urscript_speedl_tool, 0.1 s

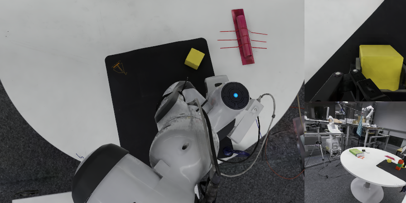R 188 1115 158, 0 100 0, -59 0 -81, 51. Camera 1153, -1 98 18, 100 1 0

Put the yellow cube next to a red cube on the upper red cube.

speedl(in_tool([-0.015, 0.012, -0.259, 0.01, -0.03, 0.72]), a=5)
rq_move(223)
